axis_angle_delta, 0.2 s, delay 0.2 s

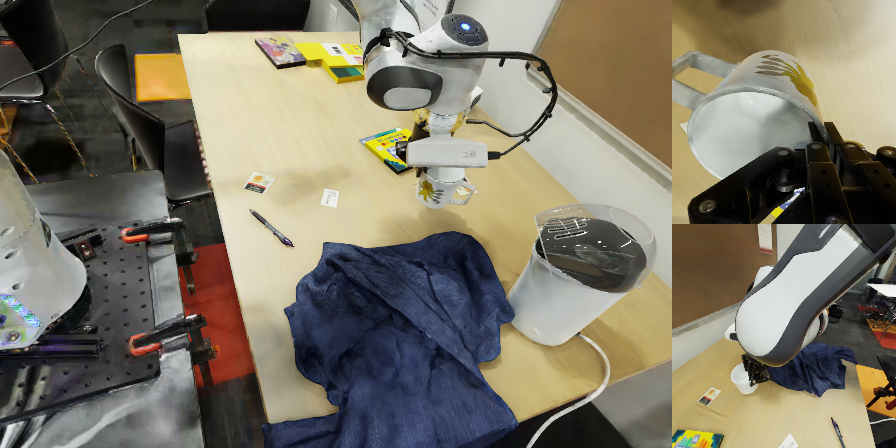R 707 89 130, 23 21 -95, -91 40 -13, 7. Camera 222 -447 653, 34 60 -72, 92 -37 13

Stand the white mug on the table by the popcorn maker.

position: 4.6 -4.8 -1.0; rotation: 0.10 0.27 -0.96 4.4; gripper: 0.0
